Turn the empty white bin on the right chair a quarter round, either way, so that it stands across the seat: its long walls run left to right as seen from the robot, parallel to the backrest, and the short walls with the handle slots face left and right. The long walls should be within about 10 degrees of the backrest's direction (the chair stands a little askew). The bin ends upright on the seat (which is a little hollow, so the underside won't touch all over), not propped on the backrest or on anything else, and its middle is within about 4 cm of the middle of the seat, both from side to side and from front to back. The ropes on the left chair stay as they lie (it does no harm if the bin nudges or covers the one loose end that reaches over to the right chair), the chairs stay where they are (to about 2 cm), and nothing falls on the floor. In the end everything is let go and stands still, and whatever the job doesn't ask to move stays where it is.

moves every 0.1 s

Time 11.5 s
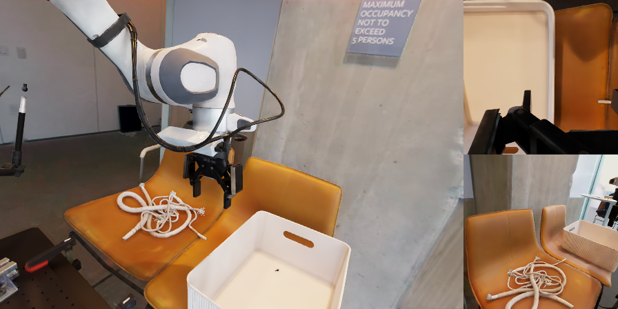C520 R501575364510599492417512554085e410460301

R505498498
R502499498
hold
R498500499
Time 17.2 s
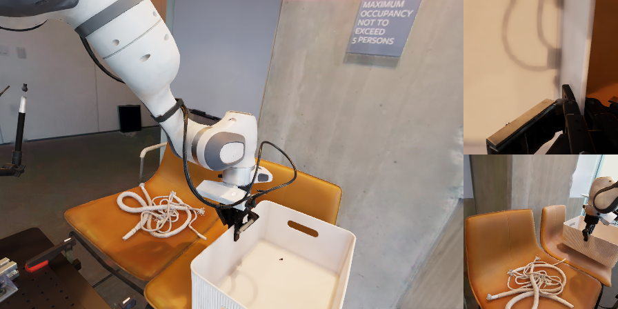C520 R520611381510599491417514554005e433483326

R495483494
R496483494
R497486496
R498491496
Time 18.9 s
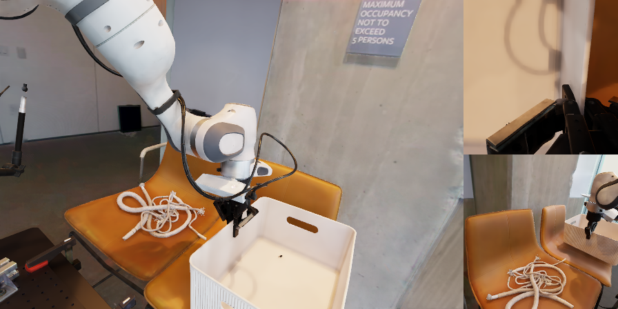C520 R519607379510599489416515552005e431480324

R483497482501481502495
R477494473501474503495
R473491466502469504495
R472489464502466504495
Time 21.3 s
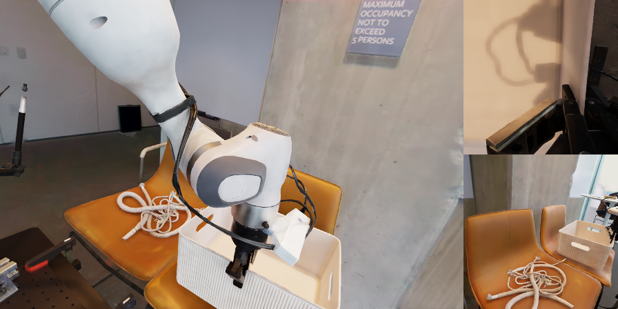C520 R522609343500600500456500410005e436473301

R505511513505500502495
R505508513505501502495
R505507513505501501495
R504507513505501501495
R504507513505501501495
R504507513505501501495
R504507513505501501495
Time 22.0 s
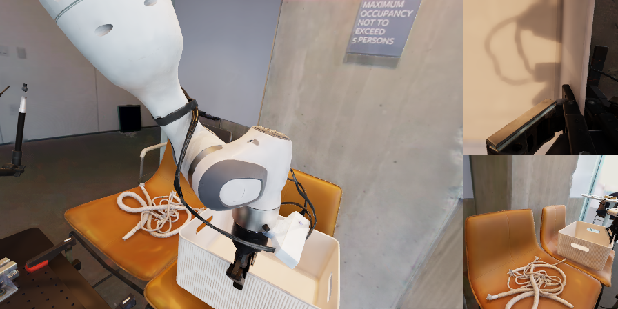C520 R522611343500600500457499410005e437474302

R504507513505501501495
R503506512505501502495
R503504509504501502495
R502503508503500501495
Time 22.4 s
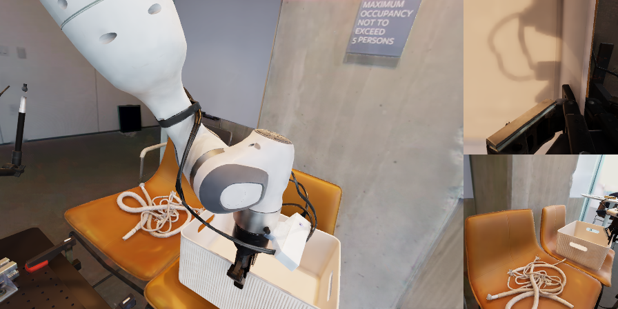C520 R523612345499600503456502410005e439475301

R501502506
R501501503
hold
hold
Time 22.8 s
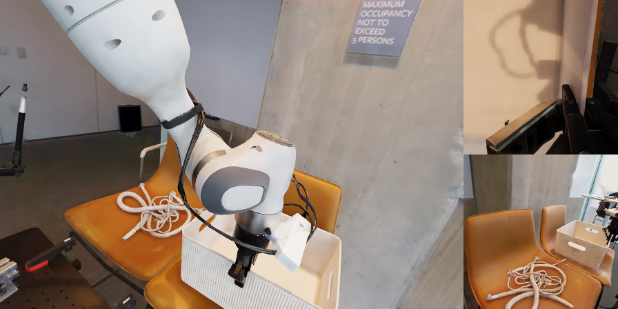C520 R523613346498600504456503410005e440476302

hold
hold
R499498499500500500525
R499497499500500500525
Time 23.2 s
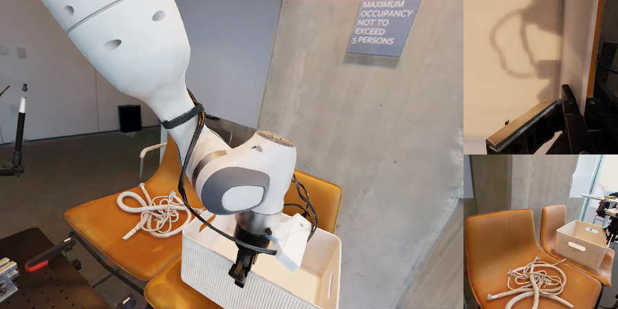C520 R524612347499600504456504410010e440476301

R499497499500500500539
R495499496499501501530
R493495494498501502537
R491490492498501502529
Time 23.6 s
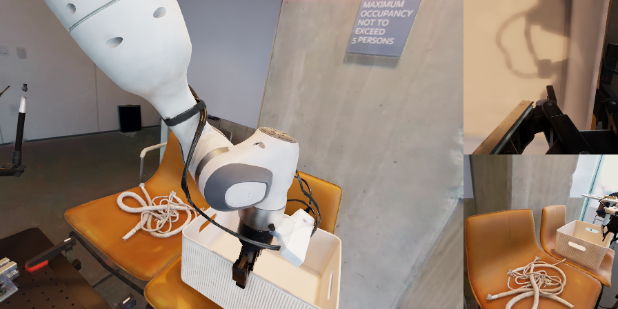C520 R526610348500600506456505410044e439476301

R490473491498501502535
R489459490498501503527
R487442488497500504528
R486431487497500504520
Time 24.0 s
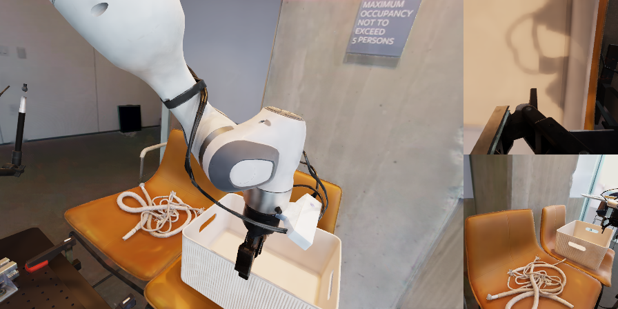C520 R527602348501600506456506410073e436473300

R485432486497500504511
R484438486497500504500
R484455486497501504500
R484471487497501504500
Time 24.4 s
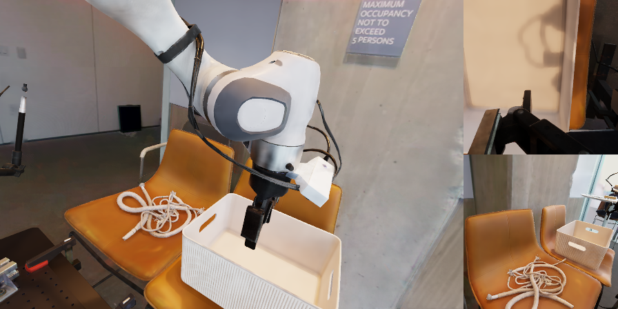C520 R527579348502600507457507410085e426466297

R485488488497501504500
R486499489497501505500
R486504489497501505500
R487505490497501505500
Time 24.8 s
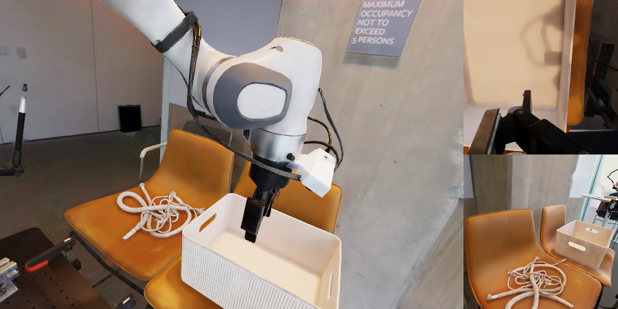C520 R526576347502600506457507410085e424465296

R488505490497501504500
R488505490497501504500
R490504491498501503500
R493503493
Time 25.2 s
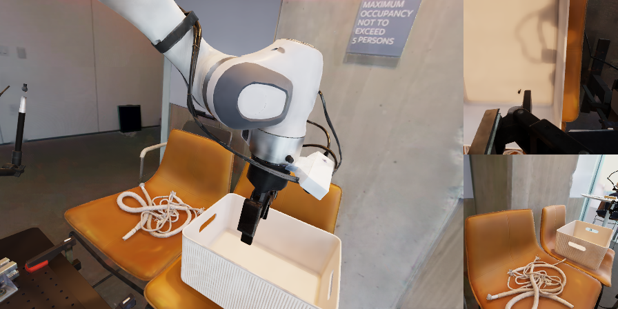C520 R524577346499600505456504410085e425465296

R495502495
R497501496
R497500497
R498499498
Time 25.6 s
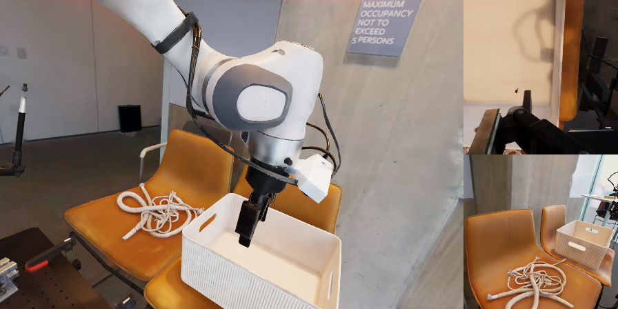C520 R523578345498600505456503410085e424465296

R499499498
hold
hold
hold
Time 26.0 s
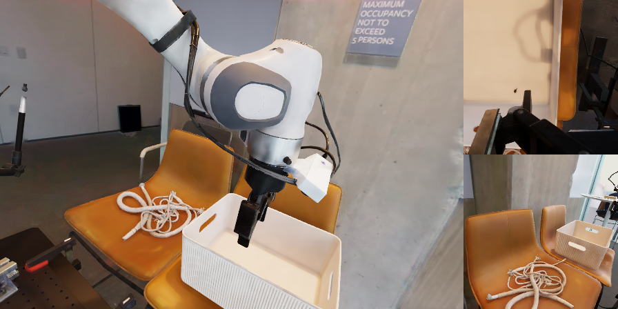C520 R523577344498600504456503410085e424464296

hold
R502501501
R502501502
R502501502
R502501502
R502501501
R502501501
R502501501
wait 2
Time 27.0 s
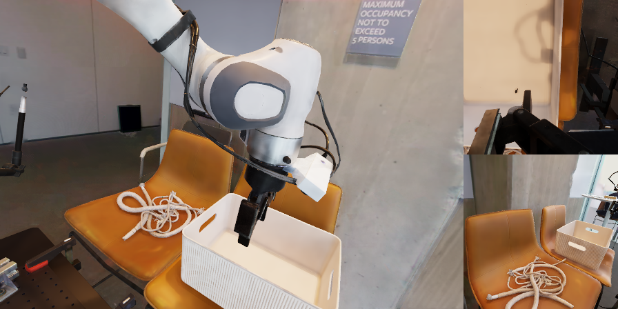C520 R523577345498600505456503410085e424464296

hold
hold
hold
hold
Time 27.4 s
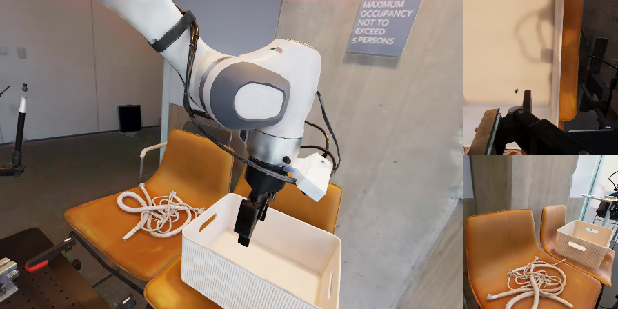C520 R523577345498600505456503410085e424464296

hold
hold
hold
hold
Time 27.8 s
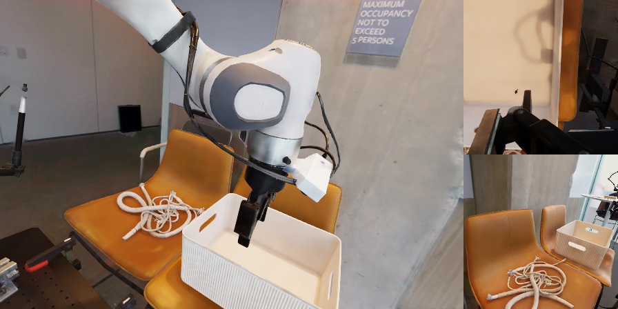C520 R523577345498600504456503410085e424464296

hold
hold
hold
hold
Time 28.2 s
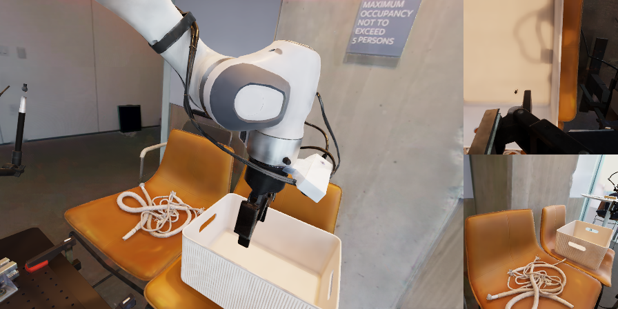C520 R523578345498600504456503410085e424464296

done
